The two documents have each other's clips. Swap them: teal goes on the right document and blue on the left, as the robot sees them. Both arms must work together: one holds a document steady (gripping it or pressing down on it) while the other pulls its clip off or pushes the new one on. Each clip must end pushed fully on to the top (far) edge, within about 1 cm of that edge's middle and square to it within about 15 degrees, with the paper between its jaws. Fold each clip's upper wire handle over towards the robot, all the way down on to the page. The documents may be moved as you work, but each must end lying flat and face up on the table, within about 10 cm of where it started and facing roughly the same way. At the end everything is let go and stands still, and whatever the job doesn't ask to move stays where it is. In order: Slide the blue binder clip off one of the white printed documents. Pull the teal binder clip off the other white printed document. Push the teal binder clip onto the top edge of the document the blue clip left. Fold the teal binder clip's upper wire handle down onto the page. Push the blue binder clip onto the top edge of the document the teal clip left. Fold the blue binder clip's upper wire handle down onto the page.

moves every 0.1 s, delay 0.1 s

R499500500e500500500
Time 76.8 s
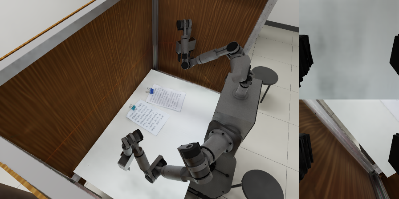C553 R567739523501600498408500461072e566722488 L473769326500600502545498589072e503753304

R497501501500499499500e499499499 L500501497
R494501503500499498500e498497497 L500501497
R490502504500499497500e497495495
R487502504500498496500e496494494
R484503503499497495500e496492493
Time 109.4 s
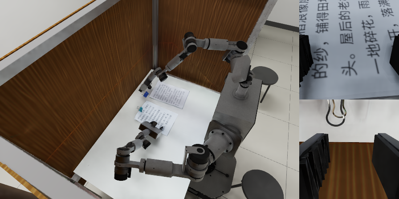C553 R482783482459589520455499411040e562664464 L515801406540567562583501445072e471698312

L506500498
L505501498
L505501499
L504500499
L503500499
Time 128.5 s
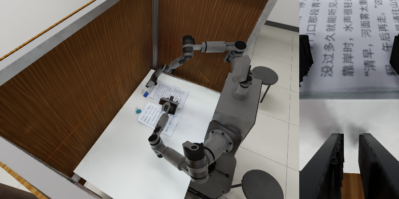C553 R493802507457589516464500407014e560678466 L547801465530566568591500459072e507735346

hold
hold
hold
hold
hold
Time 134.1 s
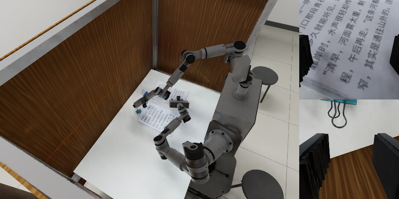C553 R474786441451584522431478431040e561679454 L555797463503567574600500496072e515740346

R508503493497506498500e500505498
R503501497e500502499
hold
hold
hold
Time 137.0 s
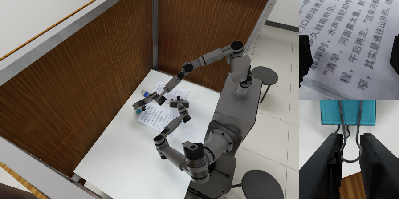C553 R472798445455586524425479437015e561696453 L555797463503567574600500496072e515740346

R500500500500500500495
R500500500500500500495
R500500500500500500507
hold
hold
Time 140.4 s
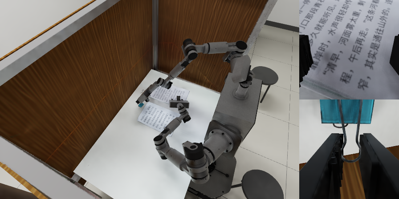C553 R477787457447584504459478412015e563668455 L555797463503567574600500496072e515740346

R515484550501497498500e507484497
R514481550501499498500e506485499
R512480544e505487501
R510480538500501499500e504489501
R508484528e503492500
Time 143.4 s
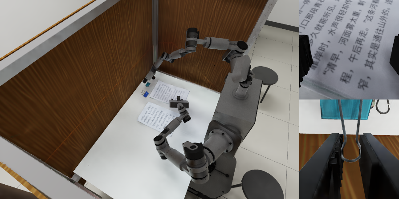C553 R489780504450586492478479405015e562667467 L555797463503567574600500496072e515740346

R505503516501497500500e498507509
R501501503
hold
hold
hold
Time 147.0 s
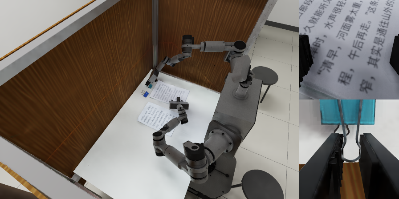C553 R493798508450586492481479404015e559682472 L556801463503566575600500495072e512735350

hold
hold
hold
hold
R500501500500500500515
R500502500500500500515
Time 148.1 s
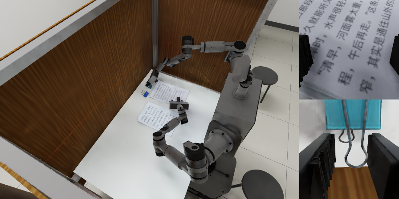C553 R493799508452588499475485404030e559682469 L556801463503566575600500495072e512735350

R499499499509507497500
R499499500508507497500
R500499500508507497500e501491493
R500499499505504498500e500492499
R499500497
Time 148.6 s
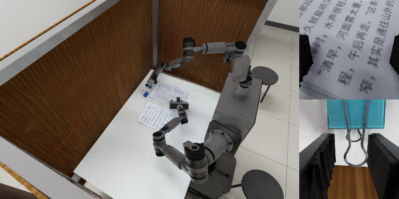C553 R493799508458589516464500407030e560680462 L556801463503566575600500495072e512735350

hold
hold
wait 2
R500500500500500500495
R500500499500500500495
R500500500500500500495
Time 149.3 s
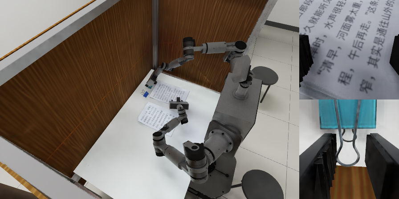C553 R493799508458589517463500407026e560679462 L556801463503566575600500495072e512735350

R500500500500500500495
R500500500500500500495
R500500500500500500495
R500500500500500500495
R500500500500500500495
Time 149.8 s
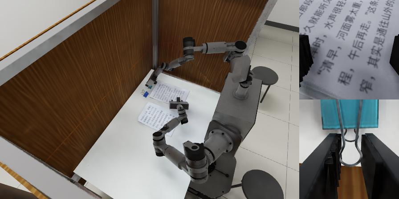C553 R493799508458589517463500407016e560679462 L556801463503566575600500495072e512735350

R500500500500500500495
R500500500500500500495
R500500500500500500495
R500500500500500500509
hold
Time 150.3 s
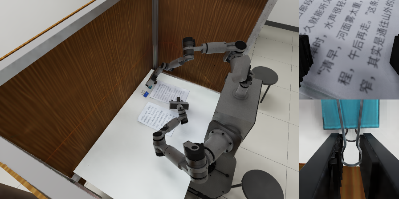C553 R493799508458589517463500407015e560679462 L556801463503566575600500495072e512735350

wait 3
R501501500
R501503500
R501503499500501500500 L500502499
R501503499
R501503499e499497507
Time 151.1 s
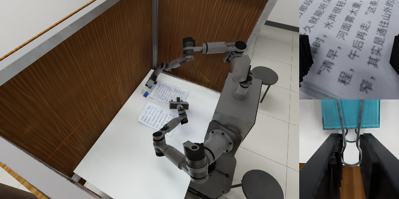C553 R493799508458589517462500407015e560679462 L556801463503566575600500495072e512735350

R501503500500501500500e498496508
R501502499
R501502499 Le498493505
R501503500 Le497492506
R502503500499501500500
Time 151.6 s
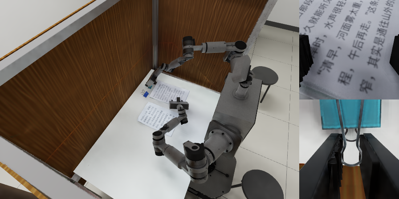C553 R492799508457589518461500408015e560678464 L556801463503566575600501495072e512734351

R502503500
R502503500
R502503500e499498505
R502503499500501500500e499497506
R501504498
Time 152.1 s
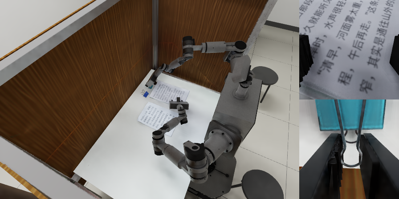C553 R493801509457589518460500408015e560679465 L556801463503566575600501495072e512733351

R501503499
Le498494504
Le498494504
hold
hold
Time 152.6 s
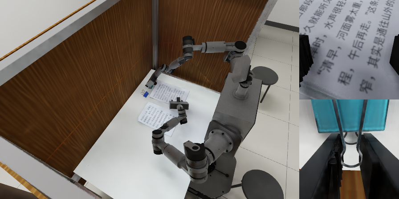C553 R493801508458589518459499409015e560679465 L556801463503566575600501495072e511732352

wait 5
R501502500
R501503500
R501504500 L499502499
R501503500
R501502500
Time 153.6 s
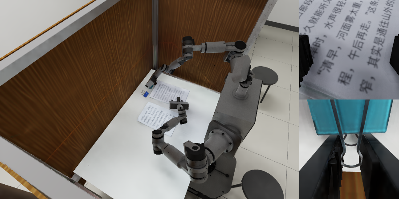C553 R493802508457589518459499409015e560679466 L556801463503566575600500495072e511732352

hold
Re499498505
Re499498505
hold
hold
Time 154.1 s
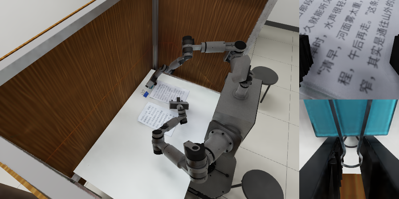C553 R493802508458589518460500408015e559679467 L556801463503566575600500495072e511732352

hold
hold
hold
R500500500500500500490
hold
R500501500500500500486
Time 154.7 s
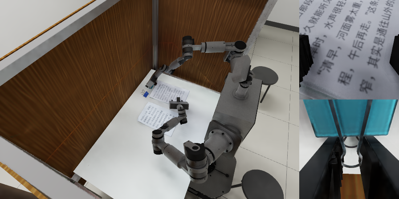C553 R493802508458589518460499409015e559679466 L556801463503566575600500495072e511732352

R500501500500500500486
R500500500500500500486
R504500498
R507500497
R507500496
R506500497
R506500497
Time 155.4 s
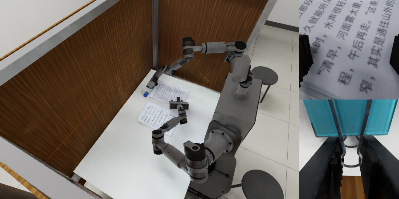C553 R496802507458589518459499409015e560679463 L556801463503566575600500495072e511732352

R506500497
R505500498
R504500498e500496502
R504500498e500495503 Le498494505
R504501497 Le498493505
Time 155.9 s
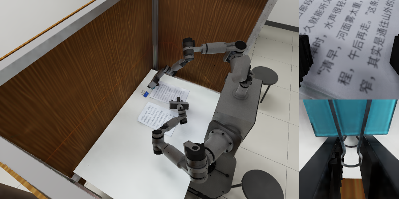C553 R498802506458589518459499409015e560679461 L556801463503566575600500495072e511732352

R504500499
R503500499
R503501499
R502500499
R502500499
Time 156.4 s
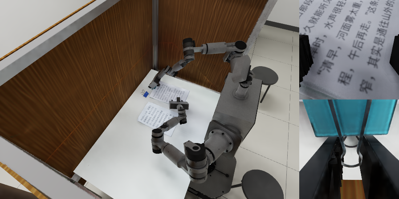C553 R500802506457589518459499409015e561678460 L556801463503566575600500495072e511731353

R502500498
R503500499e499495504
R503500499e499495505
R502500498
R502500499 Le499494504
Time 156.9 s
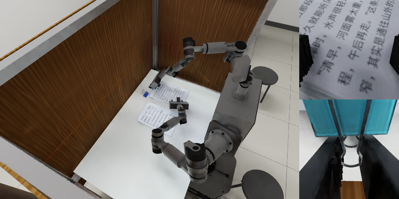C553 R501802505457589518459499409015e561678460 L556801463503566575600500495072e511730353

R503501499 Le499493505
R502501499
R502500499 L499502499
R503500499 L499502499
R502501499 L499502499
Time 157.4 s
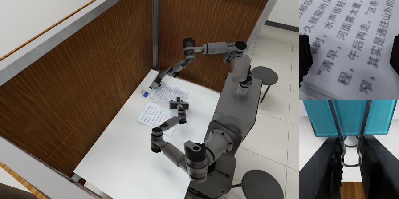C553 R502802505457589518459499409015e561677459 L556801464503566575600500495072e510729354

Re499497505 L499502499
Re499496505 L499502499
L499502499
L499502499
L499502499
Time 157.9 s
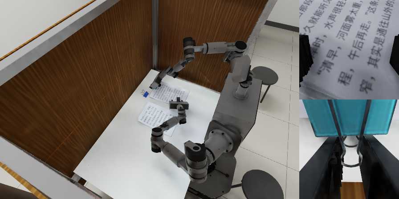C553 R502802505457589518459499409015e561677460 L556801464503566575600500495072e510729354

L499502499
L499502498
R500500500500500499519 L499502498
R500500499500500499519 L499501499
R500500499500500500507 L499502499
L499502499
L499502499
L499502499
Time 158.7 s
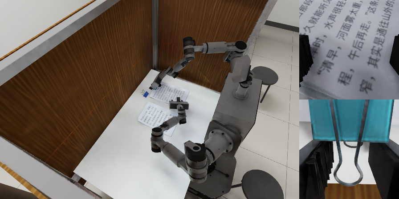C553 R503803504458589518460500409033e560675464 L556801464503566575600500495072e510729354

L499502499
L499502498
R498499501497499498500 L499502498
R495497502494497497500 L499502499
R494496502493497497500 L499502499
R496497503494499497500 L499502499
R496497502495499497500 L499501499
R496497502495498498500 L499501499
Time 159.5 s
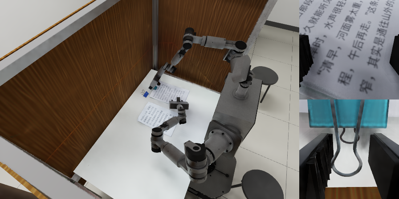C553 R501802504464593507465494407033e561670487 L556801464503566575600500495072e510729354

R495497503494499498500 L499502499
R497498503495499497500e521516577 L499502499
R496498502495500497500 L499502498
R498500500494501498500 L499502498
R497496502494499497500 L499502499
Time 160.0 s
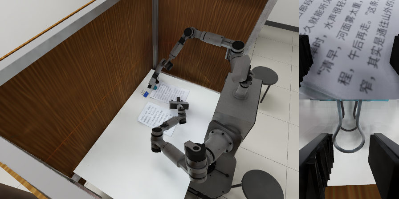C553 R499801504467595498467487406033e567673516 L556801464503566575600500495072e510729354

R495490503493498495500 L499502499
R496493501494499498500 L499502499
L499502499
R500500500500500500500 L499502499
R500500500500500500500 L499502499
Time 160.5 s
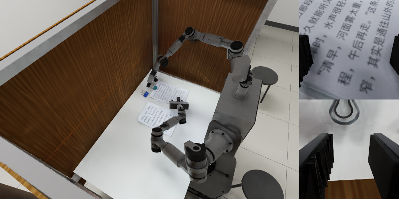C553 R497797505471595492469483406033e570678523 L556801464503566575600500495072e510729354

R497497498 L499502498
R499499499 L499502498
L499502499
L499502499
R499500499e499500498 L499502499
R497501499501501501500e497498495 L499502499
R494503499502501503500e495496491 L499501499
R492503498502501505500e493495487 L499502499
R490502496503501506500e492493483 L499502498
